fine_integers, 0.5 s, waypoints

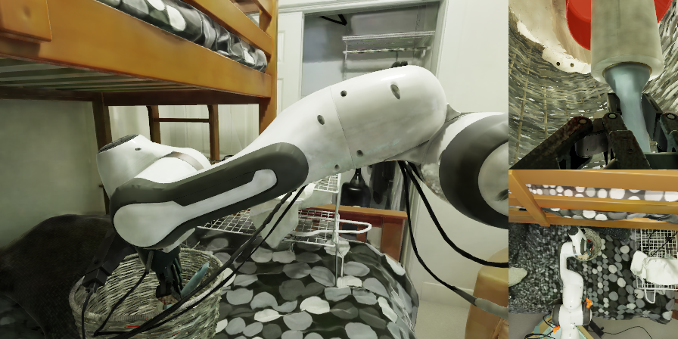R 585 470 210, 8 -25 -97, 94 -30 16, 23. Camera 70 568 596, 86 -46 -22, -47 -88 0
58504,46952,21045,23491,16821,-1142,2339

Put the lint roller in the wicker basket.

58504,46952,21045,23491,16821,-1142,5991
